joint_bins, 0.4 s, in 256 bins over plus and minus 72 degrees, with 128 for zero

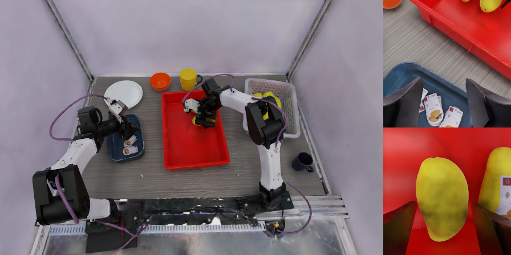R joints 21 122 89 -38 -20 -64, 420 -111 38, 16 43 -89, 99 -6 15, 74. L joints 4 80 43 2 50 28, 357 213 152, 58 -72 -38, -78 -63 0, 58. Camera -162 21 923, 52 -6 -85, -11 -99 0

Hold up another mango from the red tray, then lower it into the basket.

128 128 128 128 128 128 219 128 128 128 128 128 128 168
